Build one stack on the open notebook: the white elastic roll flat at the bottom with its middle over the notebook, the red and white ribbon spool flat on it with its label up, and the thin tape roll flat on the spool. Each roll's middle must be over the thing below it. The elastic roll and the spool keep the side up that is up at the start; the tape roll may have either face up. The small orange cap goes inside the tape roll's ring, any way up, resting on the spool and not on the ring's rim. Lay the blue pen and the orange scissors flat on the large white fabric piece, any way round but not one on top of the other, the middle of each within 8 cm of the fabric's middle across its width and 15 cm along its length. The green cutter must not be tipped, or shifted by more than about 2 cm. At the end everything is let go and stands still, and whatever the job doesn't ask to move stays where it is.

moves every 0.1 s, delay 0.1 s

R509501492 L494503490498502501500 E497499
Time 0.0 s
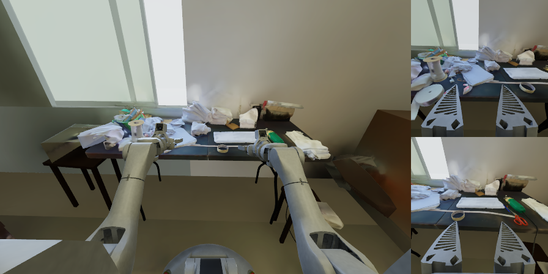C527 R562619441501545589600498500118e552595285 L447608444501539592600499500119e435594286 E500527

R518502484498500500500 L488507480496504501500
R524506477497499500491 L481511472494504501500
R525506475497499500491 L480512469493504502500
R527508473497500500500 L480512468493505502500
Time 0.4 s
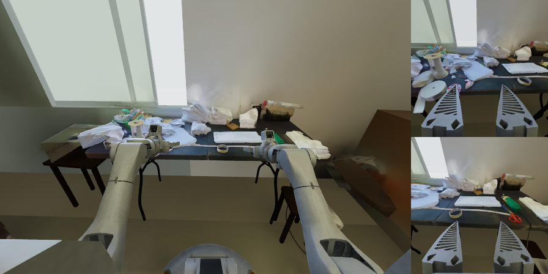C527 R570619435500547588600498501111e556597282 L442611436505544590600500495119e430595282 E500527

R515506483 L487508481496503501500
R515506483498499500493 L486508481496503502500
R520505479498499501493 L486510474494505501500
R527506474497500500500 L479512469493505502500
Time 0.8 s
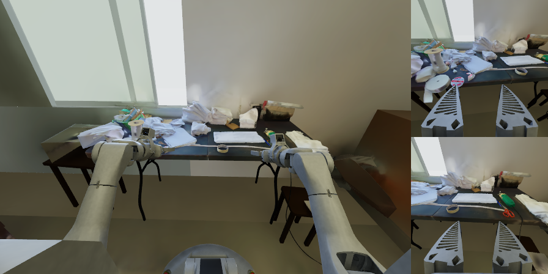C527 R578620428500549587600498501104e561599277 L437614426510551586599501489119e422594278 E500527

R515506482 L486508479496503502500
R516505482498499500493 L486508479496503502500
R521505478497499501493 L485510473494504501500
R527506474497499500500 L479512469493505502500
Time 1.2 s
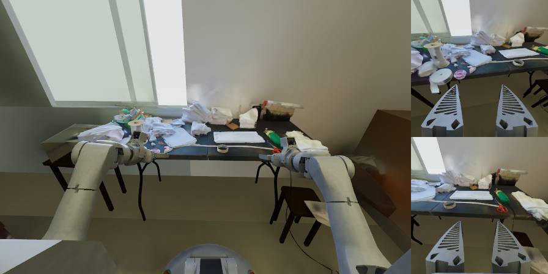C527 R587621420500551586600498502096e567601273 L431617417513557581599501483119e413592273 E500527

R516505483 L487508479496503501500
R516506482498499500493 L486508479496503502500
R520505478497499500493 L486510472494505501500
R526507474497500500500 L479512468493505502500
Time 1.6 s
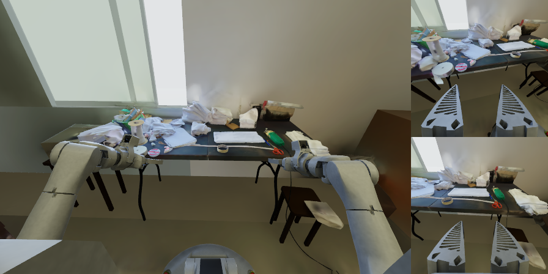C527 R595622412499554584600499503089e573601268 L425620407517562576597501477119e405588268 E500527

R516505482 L486509479495503502500
R515505482498499500493 L487508479495503502500
R520504478497499500493 L485509473495505501500e476480483
R526506474497499500500 L480511469494505502500e474476479
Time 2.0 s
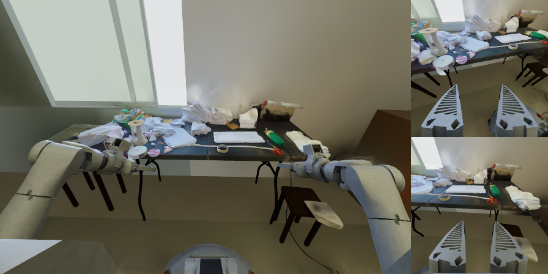C527 R604624405499556583600499503082e579601263 L420624397521568570596501471119e397583262 E500527

R515505483 L485509480496503502500
R515505483498499500493 L490507486497502502500
R520504479498499500493 L491506485497502501500
R526505475497499499500 L490506484496503501500
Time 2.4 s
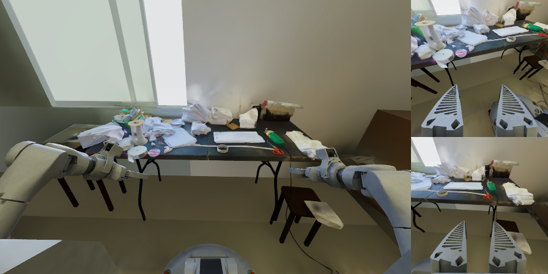C527 R613625397498558581600499503075e585600258 L414626389522572566594501467119e390577257 E500527

R514504484e517495486 L494505489497502500500
R516504483498499500493 L496502496
R525504478498500500493 Le495494497
R527506474497500500500 Le495493498
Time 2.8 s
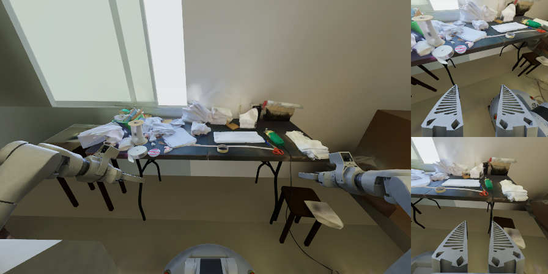C527 R621626389498560580600499504067e591598253 L413628385523574563594500465119e388574255 E500527

R514505484 L497500500
R514505484498499500493
R520504479498499500493
R526506474497499500500
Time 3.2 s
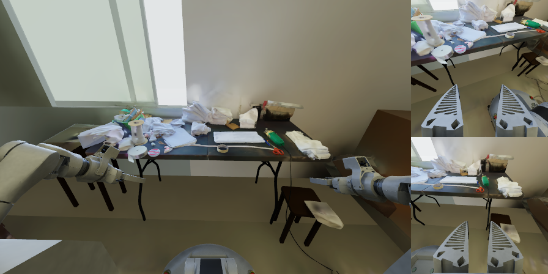C527 R630627381497563578600499504060e596596248 L412628385523574563594500465119e387572254 E500527

R515505483
R516504483498499500493 Le495493498
R521503479498499500493 Le495492498
R526506475 L497501500
